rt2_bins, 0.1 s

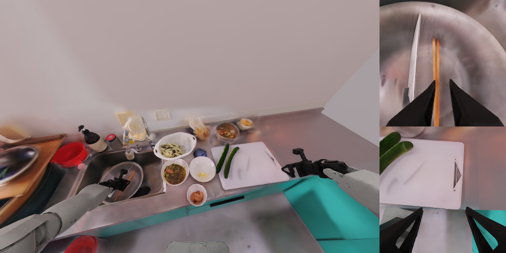R 483 -526 349, 49 12 -87, 23 -97 0, 89. L 502 557 53, 50 -16 -85, -31 -95 0, 29. Base. Camera 153 61 998, 72 1 -69, 1 -100 0

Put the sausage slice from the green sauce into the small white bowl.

0 128 140 128 128 127 132 3 123 130 136 130 130 128 171 128 128 128
